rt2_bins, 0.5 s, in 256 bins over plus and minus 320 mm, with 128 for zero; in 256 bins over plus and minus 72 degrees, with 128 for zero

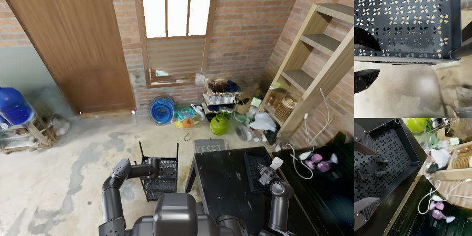R 413 -663 866, 50 -51 -70, -72 -69 0, 79. L 481 117 626, 8 0 -100, -99 8 -8, 35. Camera -91 13 1943, 69 -4 -73, -3 -100 2

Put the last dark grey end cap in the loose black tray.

0 128 128 128 128 128 128 40 117 132 165 128 128 128 108
